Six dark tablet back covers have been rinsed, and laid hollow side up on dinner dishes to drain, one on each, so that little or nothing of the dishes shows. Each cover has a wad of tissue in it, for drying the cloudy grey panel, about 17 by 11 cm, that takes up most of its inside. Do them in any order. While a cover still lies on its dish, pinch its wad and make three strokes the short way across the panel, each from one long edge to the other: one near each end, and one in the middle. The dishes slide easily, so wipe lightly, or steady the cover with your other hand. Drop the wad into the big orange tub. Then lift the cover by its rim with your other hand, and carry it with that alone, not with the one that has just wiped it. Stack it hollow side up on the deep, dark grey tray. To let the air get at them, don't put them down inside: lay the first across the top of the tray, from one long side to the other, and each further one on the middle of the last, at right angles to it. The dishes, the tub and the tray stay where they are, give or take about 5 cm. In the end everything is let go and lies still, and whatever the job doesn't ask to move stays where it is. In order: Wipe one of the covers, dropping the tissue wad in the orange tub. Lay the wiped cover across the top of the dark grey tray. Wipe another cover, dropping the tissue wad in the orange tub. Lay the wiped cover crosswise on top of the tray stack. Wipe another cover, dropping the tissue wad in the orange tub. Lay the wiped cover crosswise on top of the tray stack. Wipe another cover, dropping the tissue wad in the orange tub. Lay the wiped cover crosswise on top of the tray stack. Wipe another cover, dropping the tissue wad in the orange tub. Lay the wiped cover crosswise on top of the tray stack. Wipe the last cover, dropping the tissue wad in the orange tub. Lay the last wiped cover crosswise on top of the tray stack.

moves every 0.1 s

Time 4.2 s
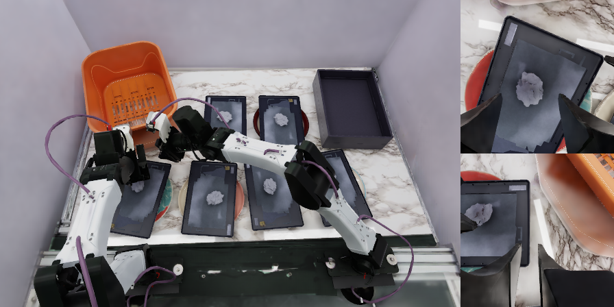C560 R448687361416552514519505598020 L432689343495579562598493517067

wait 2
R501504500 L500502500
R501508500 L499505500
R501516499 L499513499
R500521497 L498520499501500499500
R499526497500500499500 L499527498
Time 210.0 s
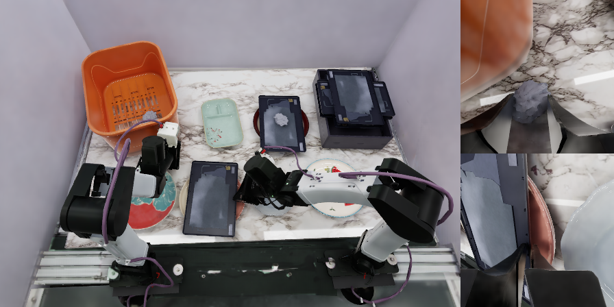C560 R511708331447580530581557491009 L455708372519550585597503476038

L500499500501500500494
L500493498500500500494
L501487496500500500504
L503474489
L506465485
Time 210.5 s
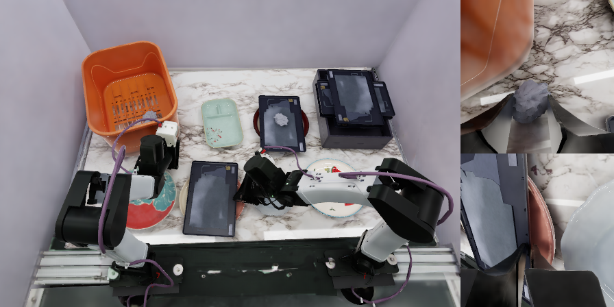C560 R511708331447580530581557491009 L454704371519549585597503476038

L507467484
L507476483
L506494487496499500500
L504503491495499500500
L502505496497499500500
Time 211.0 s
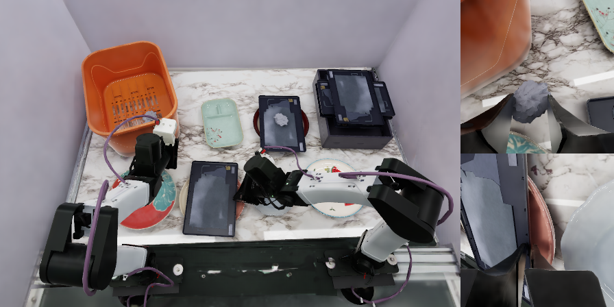C560 R511708331447580530581557491009 L456696366520549585597503476038

L502502499
L503500501
L503499501
L503499501
L502499501
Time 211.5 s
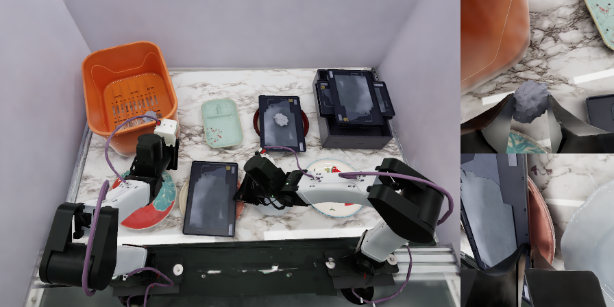C560 R511708331447580530581557491009 L456696366519550585597503476038

hold
hold
hold
hold
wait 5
L500491501
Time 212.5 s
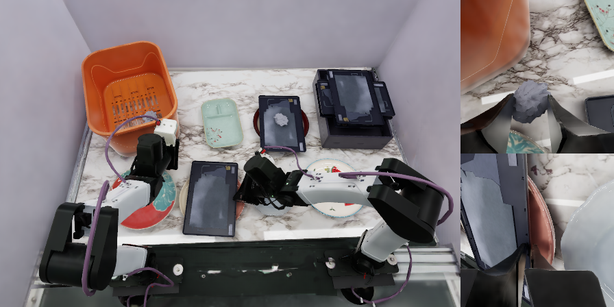C560 R511708331447580530581557491008 L456696366519550585597503477038

L500483501
L500464500
L500448498
L500433496
L499430492497500501500
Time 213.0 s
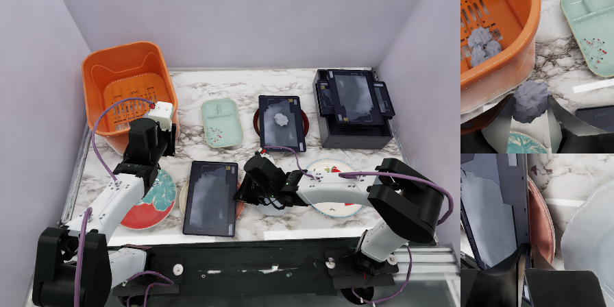C560 R511708331447580530581557491008 L457675370519543588597504477038

L495440494493499501500
L491451497490498500500
L481472512488494499500
L473488525488492498500
L464509538488489497500
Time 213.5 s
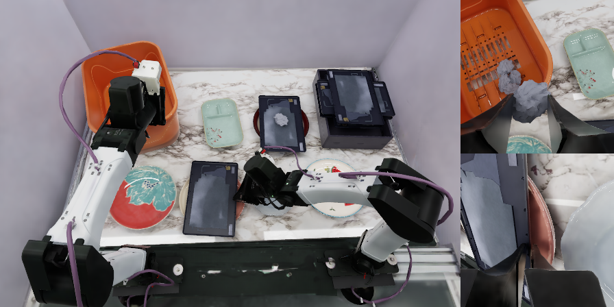C560 R511708331447580530581557491008 L454650377516541590598503481038

L461518544490488496500
L465518544493489495500
L469514542497490495500
L477509530499493496500
L484505520500495497500
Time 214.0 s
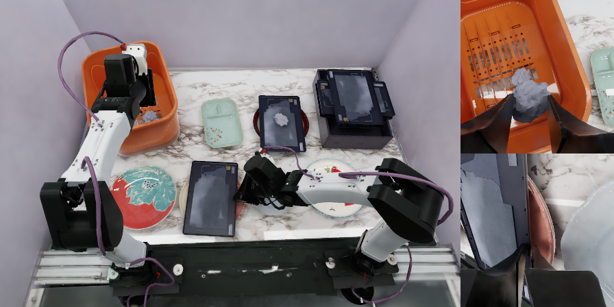C560 R511708331447580530581557491008 L441657395505550586600498496038

L490500510501497498528
L493497506502498498528
L494498503502499499521
L494499502
L494499502
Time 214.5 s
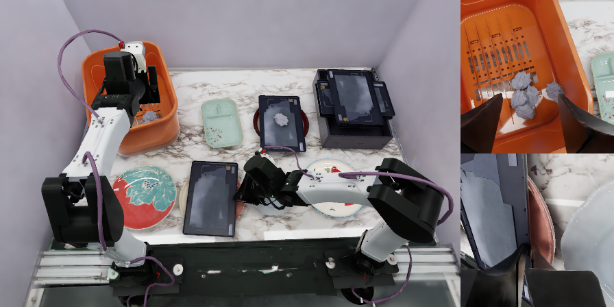C560 R511708331447580530581557491008 L440657397504549587600497497066

L494500501
L495500501
L497501501
hold
L502502500
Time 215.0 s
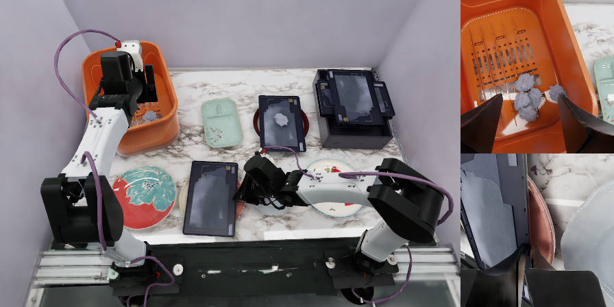C560 R511708331447580530581557491008 L438656397503548588600497498066

L502503499
L501503499
L501503499
L501503499
L501503499
L500503499
L500503499
L500503499
L500503499
L500503499
R500495500 L500503499
R500490500 L500503499
R500479500 L500502499
R500468500
R499458500
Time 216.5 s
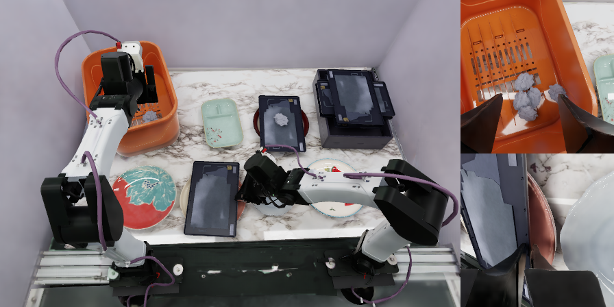C560 R512705330449581529583555490008 L439656397503548587600497498066

R497452501
R495456502501500503493
R494462503501500503494
R489467505502499506494
R486470506503499508494
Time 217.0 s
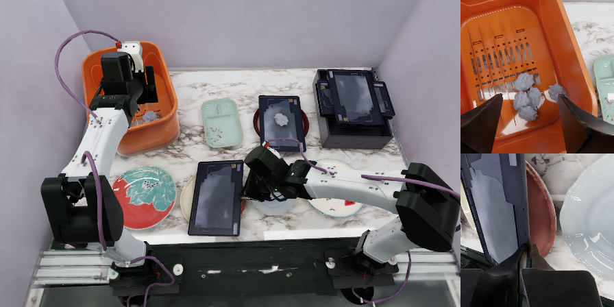C560 R515698329455585527586549488006 L439656397503548587600497498066

R484472506504499510494
R483473506504499510494
R483473507504499510494
R483473507504499510494
R483474507504499510494
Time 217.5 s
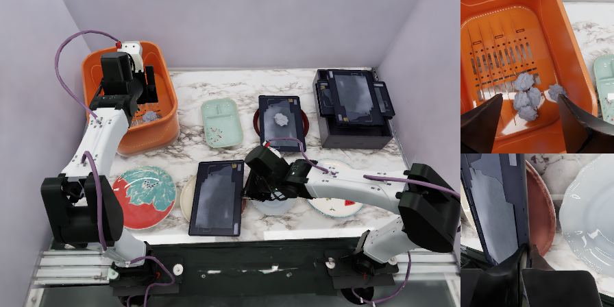C560 R515697329455585527586549488006 L439656397503548587600497498066

R483476507504499510494
R486482506503499508494
R489490504502499506494
R492496502501499504494
R495499500
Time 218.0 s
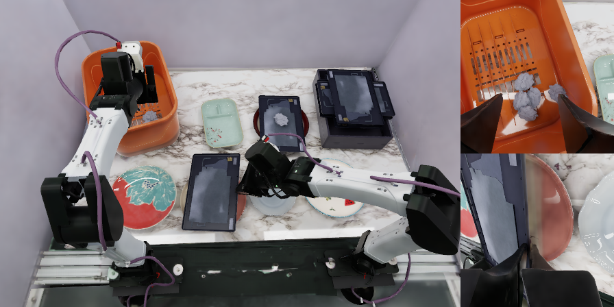C560 R512692331449581530582556490006 L439656397503548587600497498066

R497500500
hold
R500503499
R501503499
R501503499
R502503499
R501503499
R501503499
R501503499
R502503500
R502497500
R502491500
R508476503500503499494
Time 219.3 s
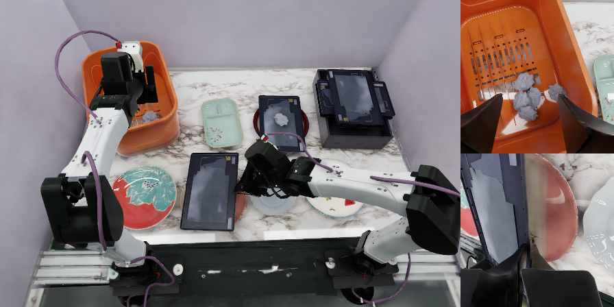C560 R511691331448580530582557490006 L439656397503548587600497498066

R515461508500506500494
R533445519500513501494
R551435530501521502494
R569437540500528502494
R579445542498533501494
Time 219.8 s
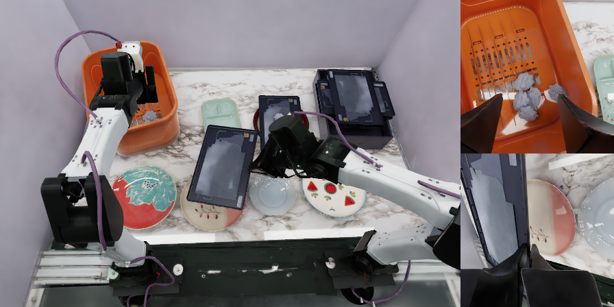C560 R524670341450576542575562478006 L439656397503548587600497498066

R585463543497535499494
R587478542496536498494
R586492541496536499494
R585499541497536500494
R583499543499536501494
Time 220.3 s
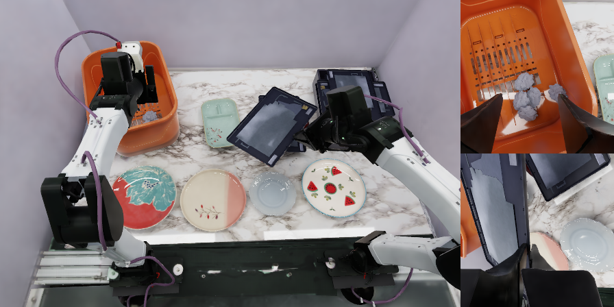C560 R556661358471576559557563447006 L439657397503549587600497498066

R581500543500536502494
R580500544501536502494
R578500547502536502494
R577500552503536501494
R577497555504537501494
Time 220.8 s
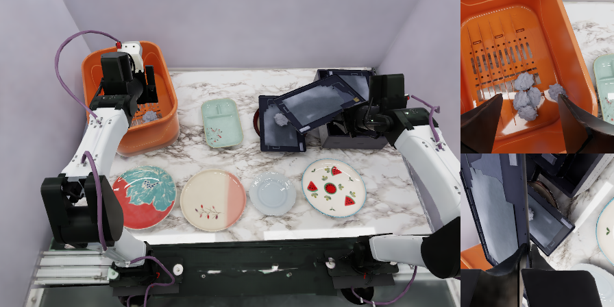C560 R586663373498576564528562427006 L439657397503549587600497498066

R576492555506536501494
R575490554507536501494
R566493546507532500494
R557499539507528499494
R539508525505520499494
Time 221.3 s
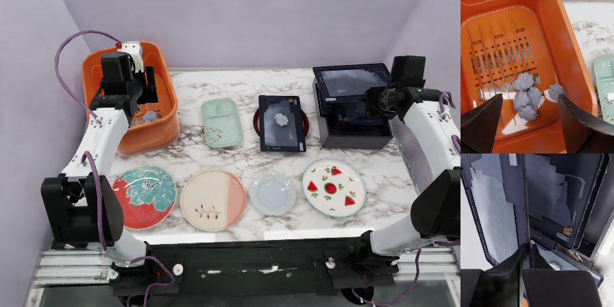C560 R608664389520574564500565424006 L439657397503549587600497498066

R526515517504515499494
R517512511504510499494
R512512507503508498494
R511513503501507498494
R511513500500507498494
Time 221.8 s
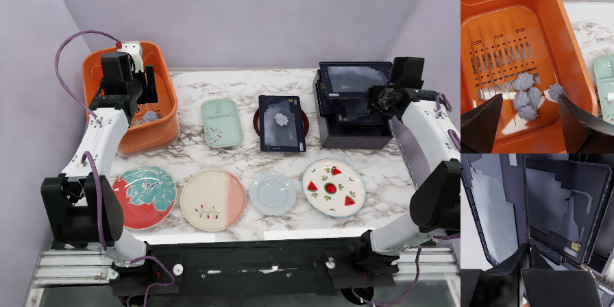C560 R611666392523572566496568427006 L439657397503549587600497498066

R510512499499506498494
R510511499499506499494
R510511499499506499494
R510511499499506499494
R509510499499505499494
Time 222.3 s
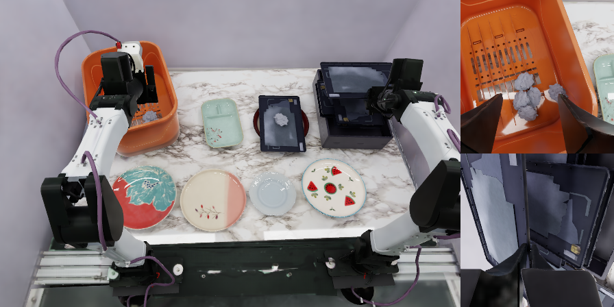C560 R612668392525571565495568427006 L439657397503549587600497498066

R507507499498504499494
R505503499
R502500500
R500498500
R499498500
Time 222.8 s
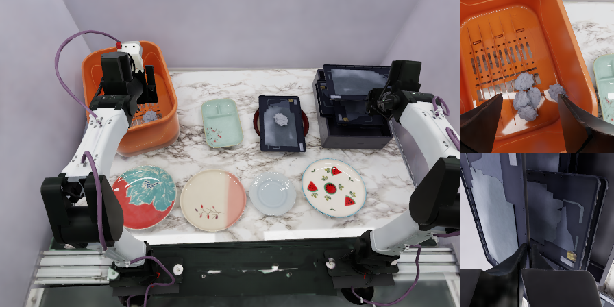C560 R614669392528572564493568427006 L439657397503549587600497498066

R499498500
R499498500
R499498500
R499498500
R499498500
R499498500
R499498500
R499502500
R499506500
R499515500
R500524500
R500534500
R500539500
R500535501
R500528503
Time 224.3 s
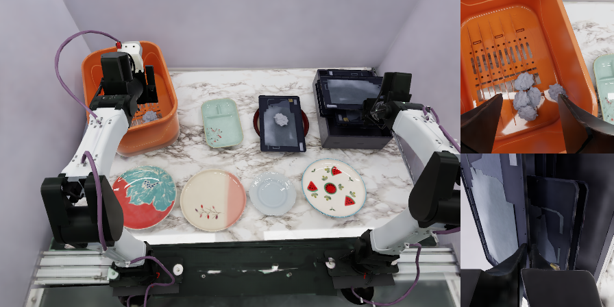C560 R613680391528574562493566425006 L439657397503549587600497498066

R500518504
R500511504
R500508503
R500508502
R499509500
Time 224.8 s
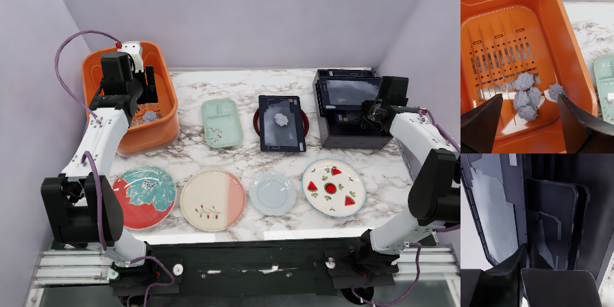C560 R614682392528572564493568427006 L439657397503549587600497498066

R499509499
R499510498499499500514
R499509498498499500508
R499510498498499500507
R499513494496499500500
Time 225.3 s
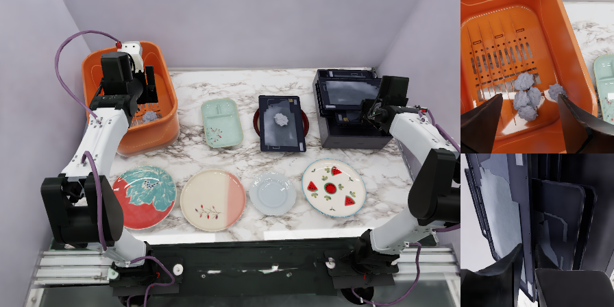C560 R614682393528570565493569428015 L439657397503549587600497498066

R499513495496499500500
R499511495496500500500
R499508495497500500500
R499505495
R499504496
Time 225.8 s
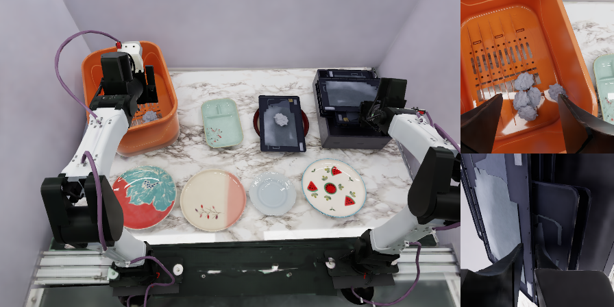C560 R614684393528571565493569428015 L439657397503549587600497498066

R499503496
R499503496
R499503496
R499503496
R499503496
R500502496
R501502497
R501501497
R500501497
R500501497
R500501497
R500501497
R500501497
R500501497
R501501498
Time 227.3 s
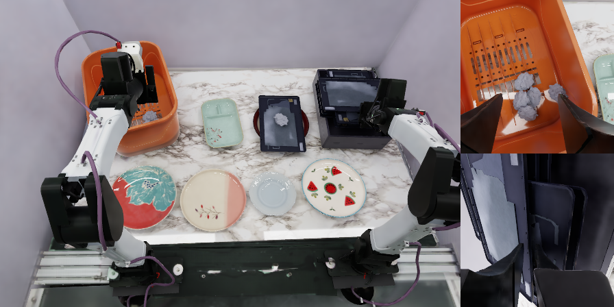C560 R614684392528572564493568427014 L439657397503549587600497498066

hold
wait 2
R500496499
R500491499
R500481499
R500471501
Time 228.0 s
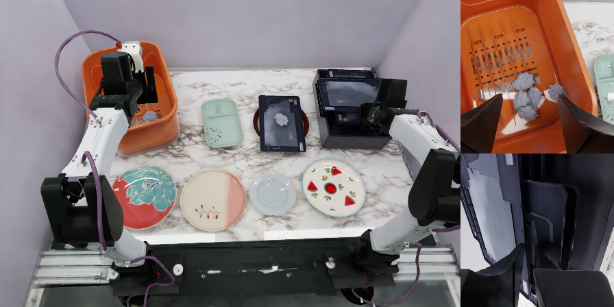C560 R614684390528574561492566425014 L439657397503549587600497498066

R500466504501499500505
R500462508504499500505
R498466510504494499500
R495472510503490498500
R487477508499478496500 L502500500
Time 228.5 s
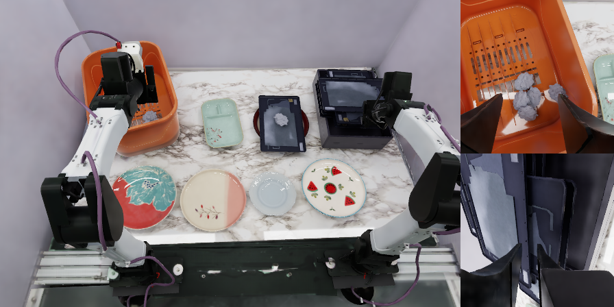C560 R613680388527577557495560420019 L439657397503549587600497498066

R480478506495467495500 L504500501
R473478504492455492500 L520500501499503500500
R468480502490446489500 L535500501498505500500
R463488499489440485500 L558500502498509499500
R460496496488437482500 L575500503497511499500
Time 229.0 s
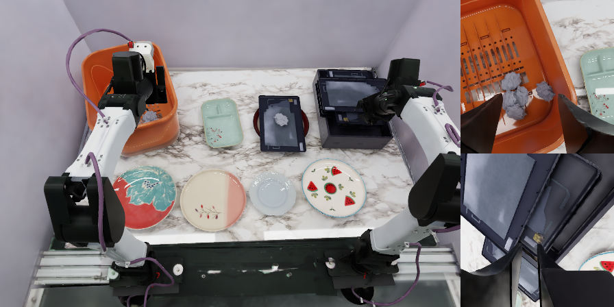C560 R607674386509584554542546421019 L450656397510549586599496490066

R457499493490434479500 L584501503497511500500
R455497493493432477500 L587503503496511500500
R456494494499432476500 L587504502495510501500
R458493495504432476500 L585504502495510501500
R459492495509432477500 L584511502495510502500
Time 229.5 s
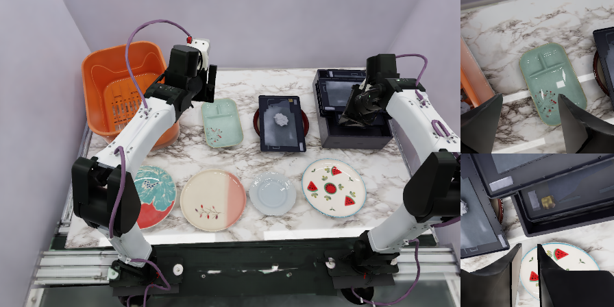C560 R593675381496591542594517472019 L487655398528552581595495470066

R459490495513432478500 L584519500495510502500
R459489492518431480500 L585534500495510502500
R459487494523430483500 L586545500495510503500
R458488497528429487500 L586552501495510503500
R456491500531429491500 L587553504497510502500
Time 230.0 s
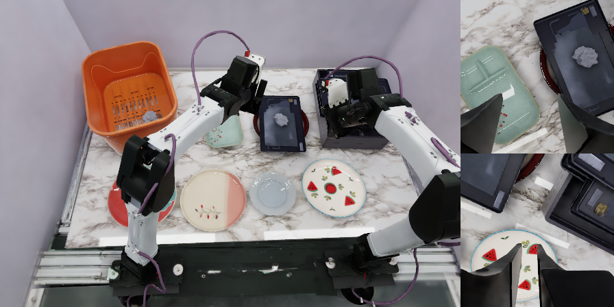C560 R582676373486590542591495542019 L518669396539558571589495455066

R454501502533428495500 L582547505499510500500
R452509502534427499500 L576541506501509500500
R452515504534431503500 L559528506502506499500
R453516505534435507500 L545517505503504498500
R459506511531447510500 L525506503502502498500
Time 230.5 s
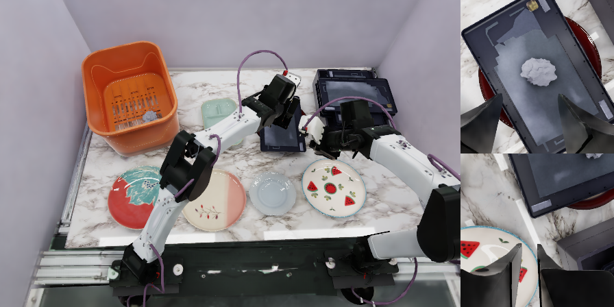C560 R569689365456582537530475592019 L546688396547562562582495443066

R464498514527457511500 L513498504503500498500
R472489518521472511500 L507495504503499498500
R478489516515481510500 L506496502
R483489512511488509500 L505498502
R486490511508492508500 L505498502
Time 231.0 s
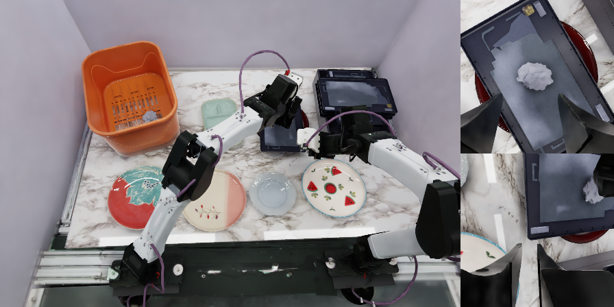C560 R564689367444575536507461592019 L547687397548561563582494443066

R487492510506494508500 L505498501
R488492509505494507500 L504499501
R489492508504495507500 L503500500
R491493506503496505500 L502501500
R493493505503498504500
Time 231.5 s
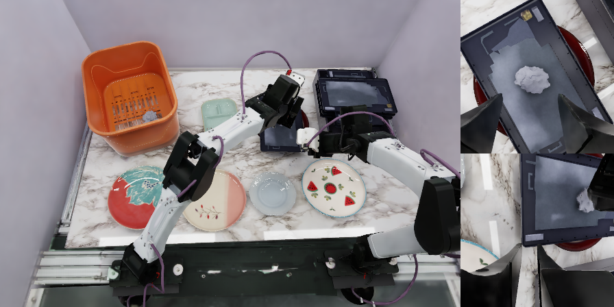C560 R562688368439570536505458591019 L549687397548559564582495443066

R495494503502499503500
R498496502
R499498501
hold
hold
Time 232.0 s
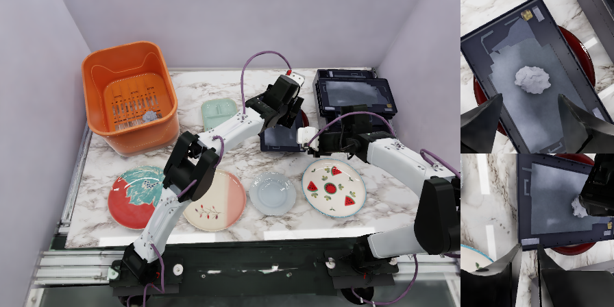C560 R561687369436568536505457590019 L549687397548560564582495443066

hold
R501503500 L501503502499502501511
R501506501 L503506504499504501511
R502514501 L506514509499508501508
R502522501 L507523510498512502500
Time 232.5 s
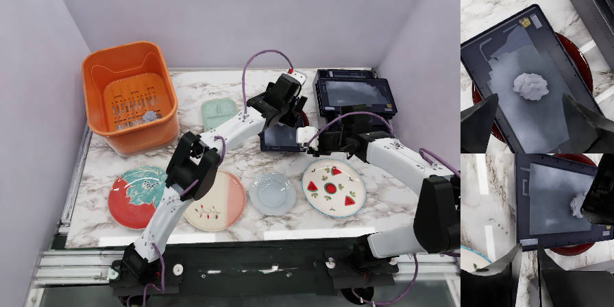C560 R561688370436568537505456590019 L551687399550558564581495442076

R502530499 L509529510498515502500
R503534497 L508531512499516502500
R503530498 L503525510500512502500
R503524500 L502518508501510501500
R502516500 L502509504501507500500
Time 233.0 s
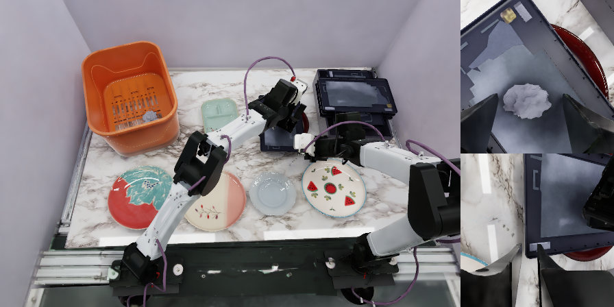C560 R561698370437569536505457590019 L554699401555562556574495433076

R502513499 L502503503502505499500
R502510497 L501501503502504499500
R502509496 L500502503501503499500
R502509496 L498503501500503500500
R502508496 L498505500499503500500
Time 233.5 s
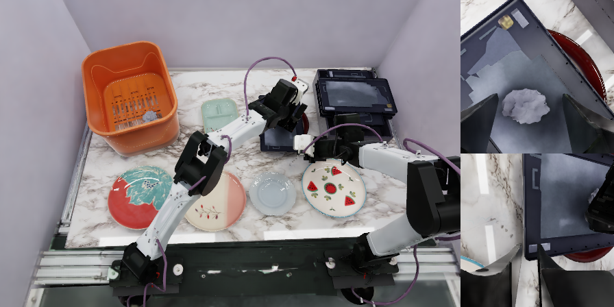C560 R561698370437568537505456590019 L555699402557560556573495432076

R502508496 L497505500499503500500
R502508496 L497505500499503500500
R502507496 L497505500
R502505497 L496506500
R501502498 L497506499
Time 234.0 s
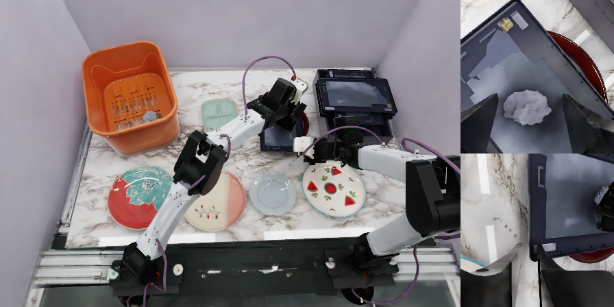C560 R561700370437568536505457590019 L554699403559559555571495430076

L498506498
L499503498
L500502499
hold
hold
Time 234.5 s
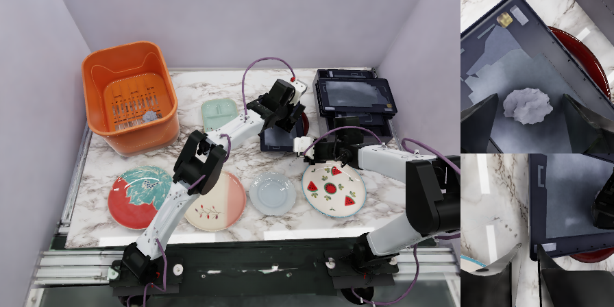C560 R561700370437568536505457590019 L554700402559560554571494430076

hold
R501500499500500499481 L500500500500500501460
R501500499500500499481 L500500499500500501460
R501501498499500499489 L500500500500500500467
R501501498499500499490 L500499500500500500490
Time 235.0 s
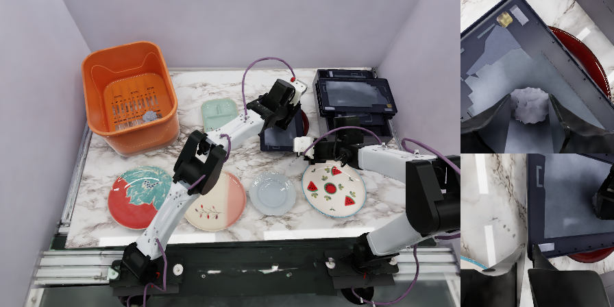C560 R561700370437568537505456590011 L554700402559560554571495429042

R501501498499500499490 L500499499500500500490
R501501498498500499490 L500499500500500500490
R501501498 L500494500
R501500498 L500489500
L504476504503500498490
L509463508505500496490
L518462517510500492490
L526468524514500489490
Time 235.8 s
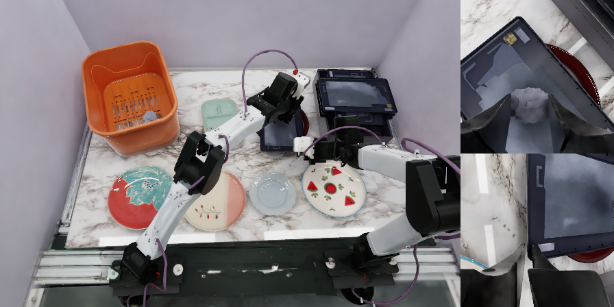C560 R561700370437568537505456590011 L556693404561556556571495429041

L526493524514499489490
L526512524513499489490
L518515517510499492490
L513505512508499493490
L509489508507499494490
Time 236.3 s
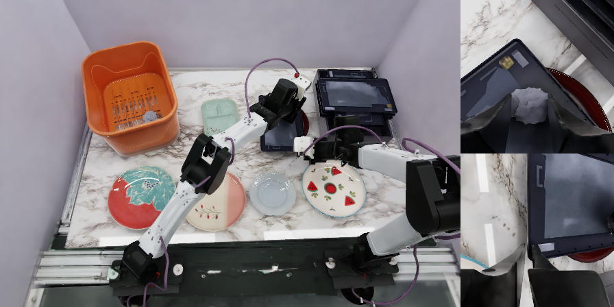C560 R561700370437569537504456590011 L562698411565544562570496429041

L507487505506499495490
L505492502504499497490
L504495501503499498490
L503497500
L503497500
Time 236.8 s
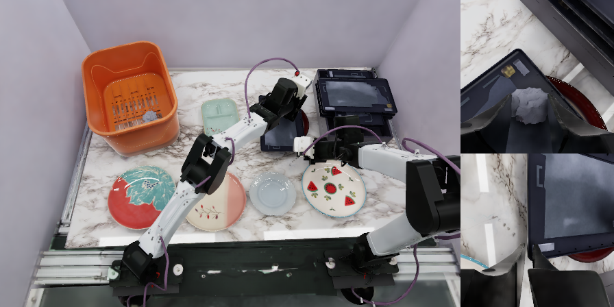C560 R561700370437569537504456590011 L563696413566540563570497429040

L503497500
L503496499
L503496499
L502497499500500499495
L500498500
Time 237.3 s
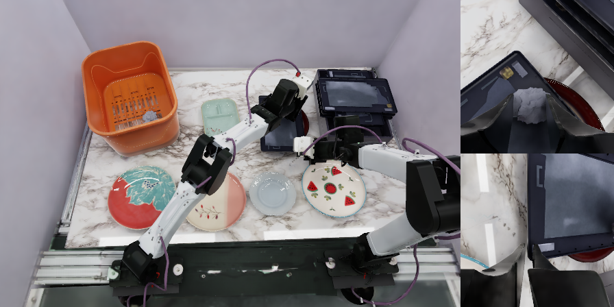C560 R561700370437569536504456590011 L564696412566539564570497429036

L499498500500500499495
L499498501500500499505
L499498500
L499495501
L500495501
L501497501
L501498501
L502504501
L503511501501500499500
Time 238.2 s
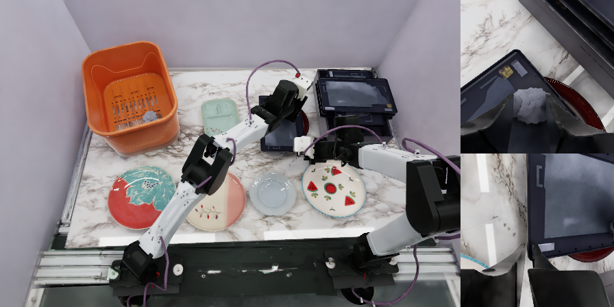C560 R561700370437569536504456590011 L564696412566539564570497429036

L503516500
L502523499
L497522499500501500500
L493517500
L480514499500502500500
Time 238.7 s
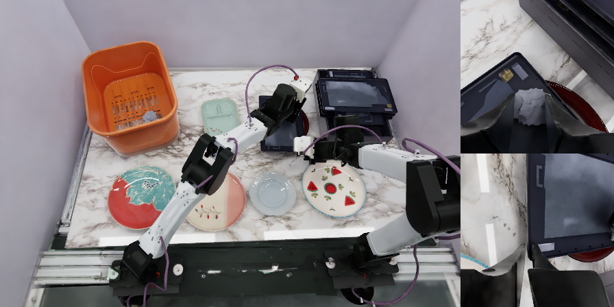C560 R561700370437569536505457590011 L564698413567533566570498429034

L468512497498502502505
L454511494496503504500
L443511498494502506505
L440512500494500507505
L441513501494499508500
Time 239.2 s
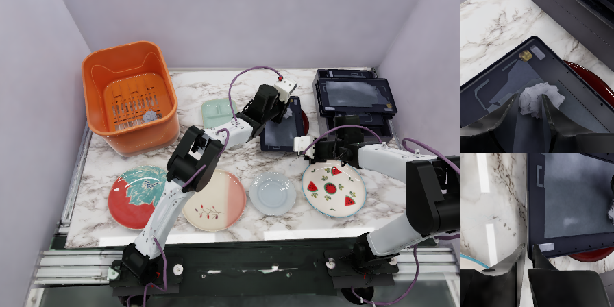C560 R561700370437569536505457590011 L553696411571531564568496427027

L451512501494498508505
L464508499494499507505
L483488496496501505500
L489476494496501505505
L499469491498502504500
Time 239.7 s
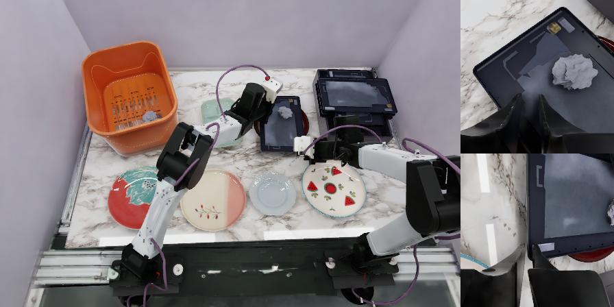C560 R561700370437569536505457590011 L541700411566540563571495429019

L509463490500504502505
L528464483503507501505
L543467477504510500500
L558473469504513499505
L563477465504514499500
